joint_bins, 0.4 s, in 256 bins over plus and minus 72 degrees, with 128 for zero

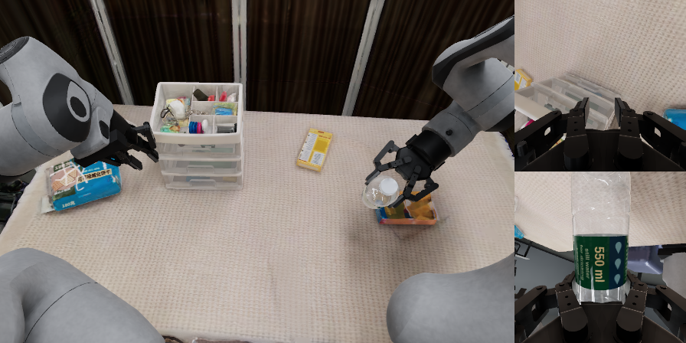R joints -30 18 14 -126 29 88 -40, 360 -216 176, -55 70 -45, -67 -70 -27, 57. L joints -26 -28 46 -161 -3 146 135, 390 304 198, 20 -33 -92, -30 88 -37, 34. Camera -110 19 793, 63 4 -77, 7 -100 0

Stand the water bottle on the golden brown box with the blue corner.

116 158 119 158 144 97 156 55 128 128 128 128 128 128 128 103
